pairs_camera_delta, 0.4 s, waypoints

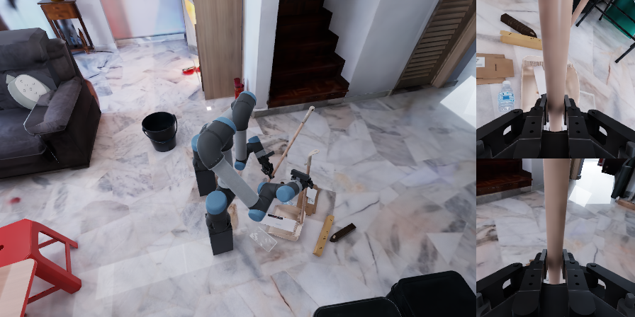R 390 115 1382, 59 -20 78, 79 35 -51, 17. L 234 123 1710, 44 90 0, -57 28 -77, 18. Camera 1653, 0 -69 -73

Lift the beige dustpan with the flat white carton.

R: position x=+0 y=+3 z=+1 rotation rx=+0.0 ry=-0.1 rz=+0.5 grip=-17 | L: position x=-55 y=-111 z=+35 rotation rx=+7.8 ry=-17.6 rz=+4.0 grip=-18
